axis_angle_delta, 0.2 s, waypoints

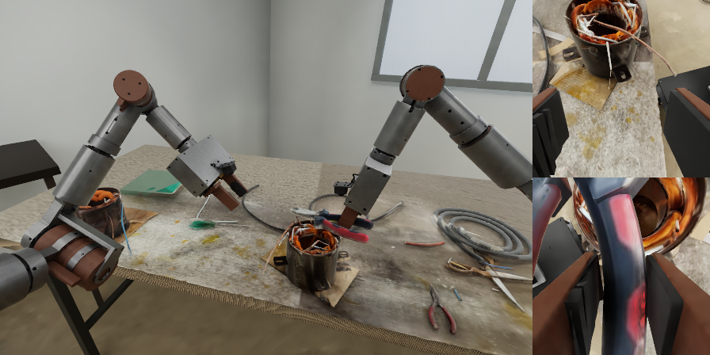R 576 -178 188, 3 29 -96, 88 -46 -11, 23. L 638 59 208, -18 -67 -72, -96 26 0, 50. Base. Camera 139 1 503, 90 -2 -44, -2 -100 1

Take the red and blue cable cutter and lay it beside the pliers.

right position: -3.1 -7.0 0.0; rotation: 0.19 0.21 -0.96 31.6; gripper: 0.0
left position: 1.2 2.8 0.4; rotation: -0.99 0.15 -0.01 2.4; gripper: 5.1
